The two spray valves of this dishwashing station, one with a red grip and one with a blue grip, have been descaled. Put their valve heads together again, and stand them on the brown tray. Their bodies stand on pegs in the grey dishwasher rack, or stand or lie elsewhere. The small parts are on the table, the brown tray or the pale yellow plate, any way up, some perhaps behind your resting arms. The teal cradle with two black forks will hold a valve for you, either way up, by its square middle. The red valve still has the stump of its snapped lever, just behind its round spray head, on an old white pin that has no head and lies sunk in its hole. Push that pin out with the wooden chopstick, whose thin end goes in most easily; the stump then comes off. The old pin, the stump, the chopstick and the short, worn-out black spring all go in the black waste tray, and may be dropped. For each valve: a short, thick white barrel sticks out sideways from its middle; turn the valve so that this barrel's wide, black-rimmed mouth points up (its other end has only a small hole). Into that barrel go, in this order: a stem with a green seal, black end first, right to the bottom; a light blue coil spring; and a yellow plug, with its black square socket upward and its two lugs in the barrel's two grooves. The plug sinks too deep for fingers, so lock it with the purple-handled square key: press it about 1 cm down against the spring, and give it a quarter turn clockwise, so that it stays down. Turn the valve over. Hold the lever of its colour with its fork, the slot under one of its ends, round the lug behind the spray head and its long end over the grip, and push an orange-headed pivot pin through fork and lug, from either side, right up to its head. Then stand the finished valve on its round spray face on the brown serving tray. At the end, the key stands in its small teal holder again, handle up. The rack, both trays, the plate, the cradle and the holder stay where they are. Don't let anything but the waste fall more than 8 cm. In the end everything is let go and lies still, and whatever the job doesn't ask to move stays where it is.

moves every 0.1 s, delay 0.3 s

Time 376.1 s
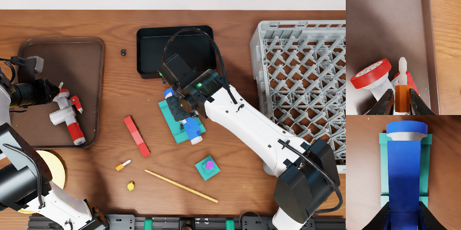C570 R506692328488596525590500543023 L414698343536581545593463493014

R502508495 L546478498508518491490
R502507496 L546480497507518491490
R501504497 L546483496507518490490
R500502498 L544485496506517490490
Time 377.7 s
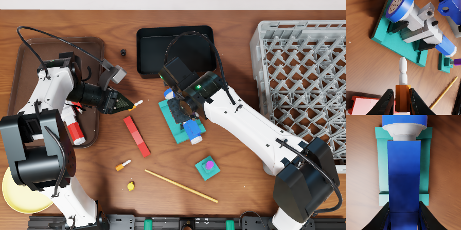C570 R507694327490597523591500541023 L471697330579561499550434443014

L524493512506506491490
L520492513507505491490
L514490514507503492490
L512490517507501493490
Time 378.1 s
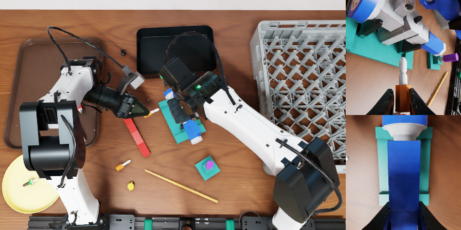C570 R507694327490597523591500542023 L482701326582555485537429440014

L511490518507501494490
L512491518506500494490
L513492518506500494490
L513492518505500495490
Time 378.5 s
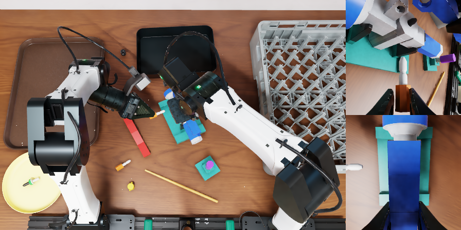C570 R507694327490597523591500542023 L485701326583553483534428440014

L512492517504499495490
L509490517504499495490
L507489516504498495490
L506489516505499495490
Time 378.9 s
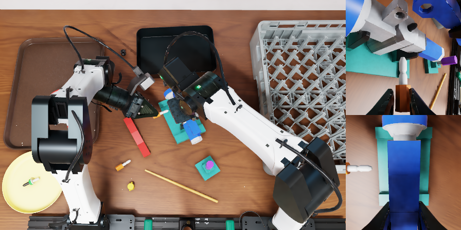C570 R507694327490597523591500542023 L488703327583553482532428438014

L505489515504499495490
L505489515504499495490
L505489516505499495490
L505490511504499496490
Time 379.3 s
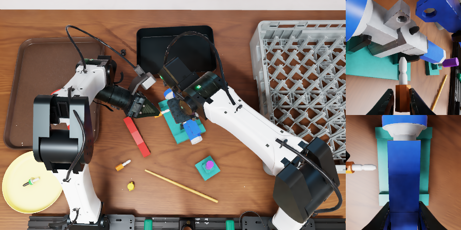C570 R507694327490597523591500542023 L488703327583552482532428438014

L503493506502499497490
L502497503
L501498503
hold
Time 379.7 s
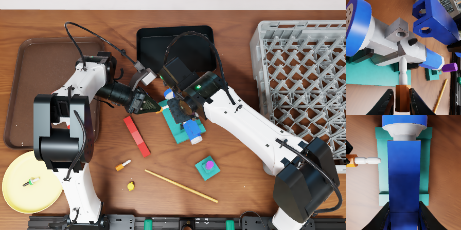C570 R507694327490597523591500542023 L489700330585550485530429437014

hold
hold
hold
R500500501
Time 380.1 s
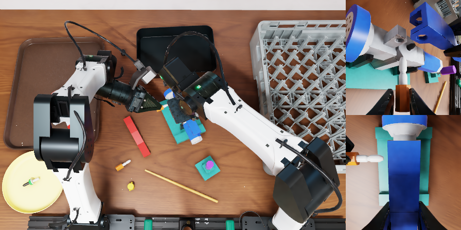C570 R507694327490597523591500542023 L490700331586549485530429436014

R500502501
R501504501
R501507501
R502509501
R502510501
R502510500
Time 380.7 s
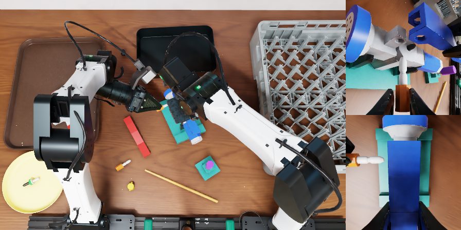C570 R507695327489597523591500542023 L490700331586549485530429436014

R502507500
R502504501
R502503501
R502503501
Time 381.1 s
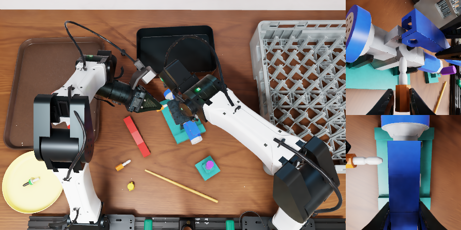C570 R507697327489597524591500542023 L490700331586549485530429436014

R502503501
R501503501
R501503500
R500503500
R500503500
R500503500
R500503500
R500503500
R500503500
R500503500
R500503500
R500503499
R502503500
R503502501
R503502501
R503502501
R503502500
R503502500
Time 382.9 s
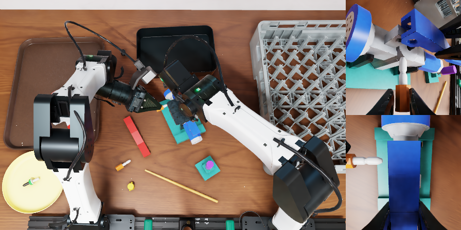C570 R507697327489596524591500542023 L490700331586549485530429436014

R503502500
R503502500
R503502500
R502502500
hold
R500496500
R500495501
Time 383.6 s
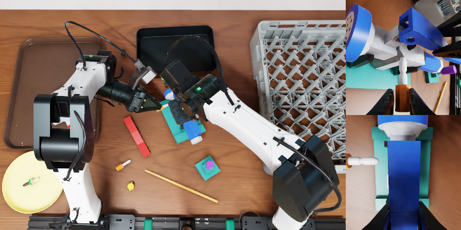C570 R508698327490597523591500542023 L490700331586549485530429436014

R500495501
R500495501
R500495501
R500495501
R500495501
R499495501
R500495501
R500495501
R500496501
R499495501
R500496501
R500497501
R500498500
R500499500
hold
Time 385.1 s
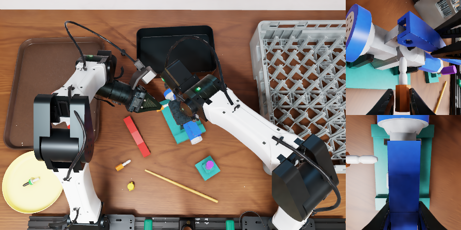C570 R508699327489597522591500542023 L490700331586549485530429436014

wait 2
R500501500
R499502501
R499504501
R499506500
R499508500
R500512499
R500511498
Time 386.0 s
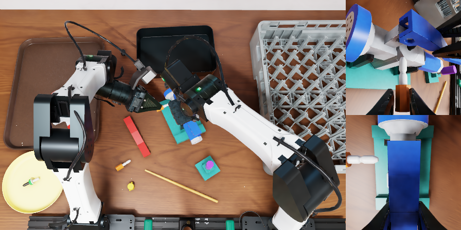C570 R508698327489597523591500542023 L490700331586549485530429436014

R501509498
R501508498
R500508498
R500508498
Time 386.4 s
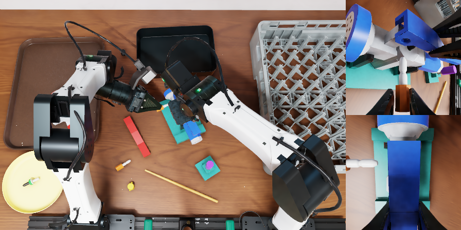C570 R508699328489596524591500542023 L490700331586549485530429436014

R501508498
R501507498
R500506498
R500505499
R500504499
R500504499
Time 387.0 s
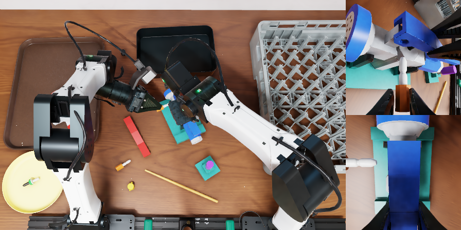C570 R508700327489596524591500542023 L490700331586549485530429436014

R500504499
R500504499
R500504499
R500504499
R500503499
R500502499
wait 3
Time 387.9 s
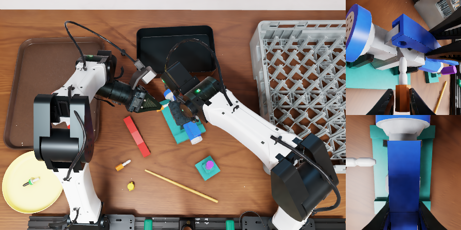C570 R508701327489597523591500542023 L490700331586549485530429436014

R499501499
R498502497
R498502498
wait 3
R498499501
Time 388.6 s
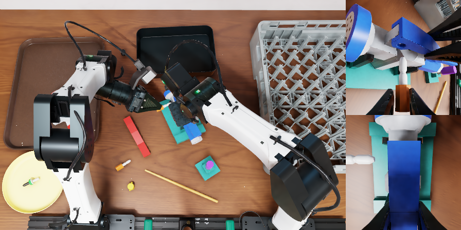C570 R508701327490597523591500542023 L490700331586549485530429436014

R497498501
R498498501
R498498502
R498498502
R498498502
R498498502
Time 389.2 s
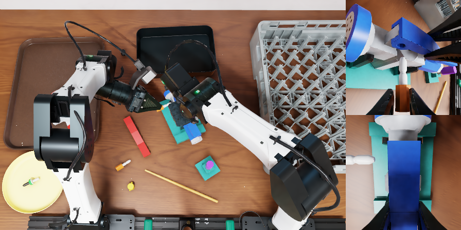C570 R508701327490597523591500542023 L490700331586549485530429436014

R498498502
R498498502
R498498501
R498498501
R499498500
R499498500
R499498500
R499498500
R499498500
R499498500
R499498500
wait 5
L502500502
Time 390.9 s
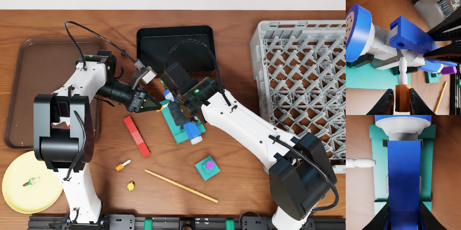C570 R508701327490597523591500541023 L490700331586549485530429436014

L503500504
L505499507
L505498509
L504496509
L502495509
L501495508
L501495508
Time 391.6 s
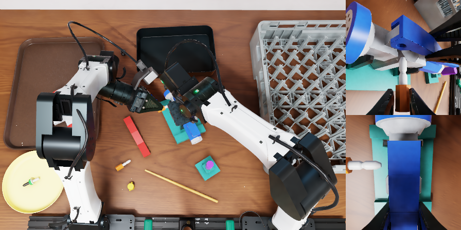C570 R508701327490597523591500541023 L491701331586549484530428437014

L501495507
L501495507
L501496505
L501497503
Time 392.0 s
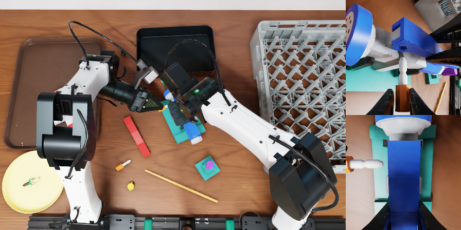C570 R508701327490597523591500541023 L491701332586549484530428437014

L500498502
L500499501
hold
hold
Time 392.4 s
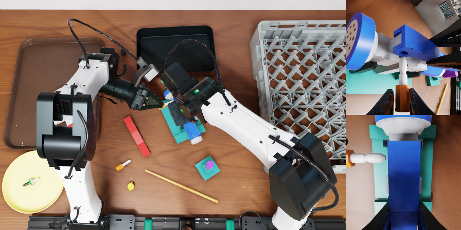C570 R508701327490597523591500541023 L491700333586550485530429436014

hold
L501500500
L502500500500500498490
L504500501
L505499502
L504499501
L503499501
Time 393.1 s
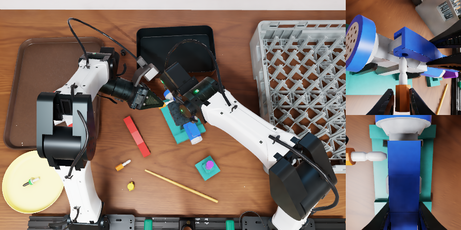C570 R508701327490597523591500541023 L491700333586549486530429436014

L502499501
L501499501
hold
hold
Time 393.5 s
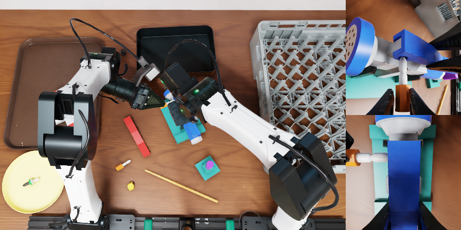C570 R508701327490597523591500541023 L492700334586549485529429436014

hold
L502498501
L503498502
L505499503
L506499504
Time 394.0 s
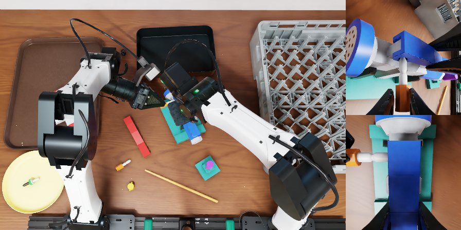C570 R508701327490597523591500541023 L492700334586548485529429436014

L507499504
L508499504
L506499503
L506499503
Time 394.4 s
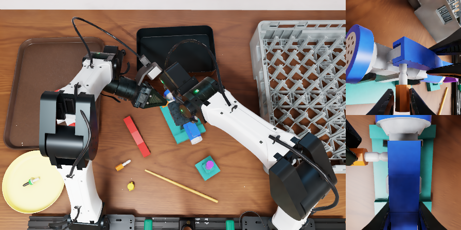C570 R508701327490597523591500541023 L494700334586548485529429436014

L507499504
L507499504
L507499504
L508499504
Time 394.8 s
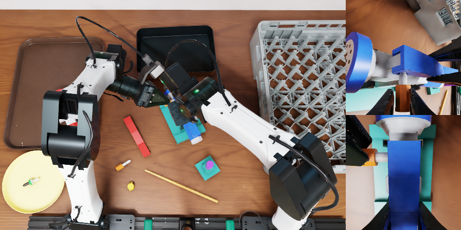C570 R508701327490597523591500541023 L496700335586548485529429436014

L507499504
L504499503
L503499502
L503499502
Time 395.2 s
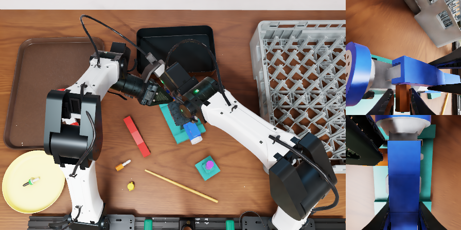C570 R508701327490597523591499541023 L498700336586548486529429436014

L503499502
L503499502
L503499502
L502499502
L502499502
R499500500500499501531 L502499502502501500514
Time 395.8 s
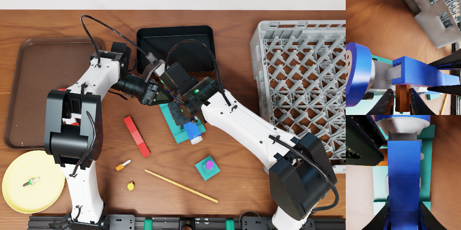C570 R508701327490597524591499541023 L498700337586548486530428437014

R499500499500499501531 L502499502502500500513
R500500500500500500518 L501500501501500500510
L498500498
L498500498
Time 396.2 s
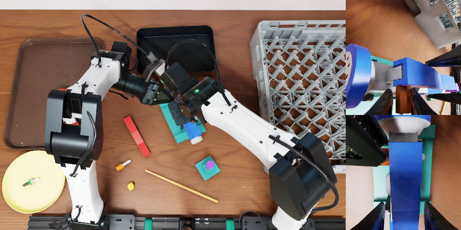C570 R508701327490597523591499541044 L499699337586548486529429436021

L498500498
L498500499
L498500499
R501496498 L492499500500500501500
R502492497 L486497501
R503478493 L476487505503500501500
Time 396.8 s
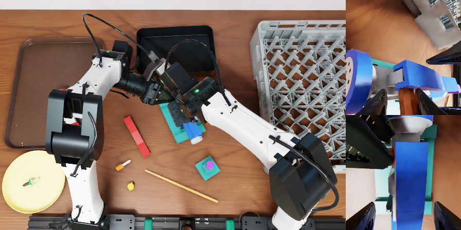C570 R508701327490597523591500542053 L500699338586548486529430435026

R505465491 L466479510505500501500
R518456496502505501500 L477474504506494506500
R532454502504510502500 L493473496507489510500
R542466504504513502500 L502477488503486513540
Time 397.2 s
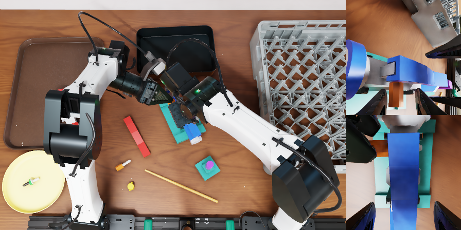C570 R509697324491597521591499542053 L494695336587548484530425440026

R547477507504515502500 L505480484497483513540
R547487504503515500500 L504493486494483512525
R549496499500515498500 L501504487490481513507
R549500498500515498500 L501505488491481513500
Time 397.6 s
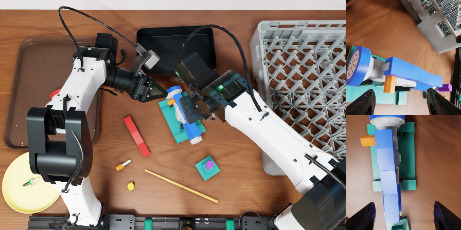C570 R517683325488596527593501536053 L493687338584554498540436435056

R549500498500515498500 L500503490494481513500
R549498499500515498500 L500502491496481513500
R549497500500515498500 L499503492496480513500
R549499498500515498500 L498505492496480513500
